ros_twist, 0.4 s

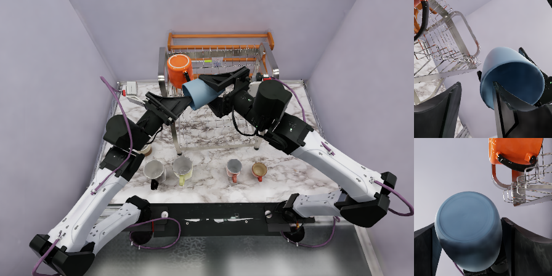R 278 36 459, 77 64 -3, 0 -4 -100, 71. L 260 101 423, 76 -61 24, -44 -20 88, 42. Camera -113 42 855, 49 -1 -87, -1 -100 0

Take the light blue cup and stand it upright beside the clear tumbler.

right_twist: {linear: {x: 0.000, y: 0.000, z: -0.001}, angular: {x: 0.00, y: 0.00, z: 0.00}}
right_gripper: {position: 0.030}
left_twist: {linear: {x: 0.019, y: -0.031, z: -0.033}, angular: {x: 0.05, y: 0.10, z: -0.04}}
left_gripper: {position: 0.043}
